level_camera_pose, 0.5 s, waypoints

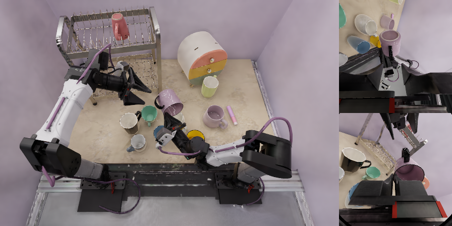R -12 642 345, -63 -18 76, 63 -69 35, 4. L -93 548 381, 84 52 16, 47 -84 28, 57. Camera 858, 0 87 49, 100 -1 0
R497660336437482576563431535004 L477637345584552516547416528057

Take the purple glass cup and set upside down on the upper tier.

R496657336437478575565433535000 L477637345584552515547417530056
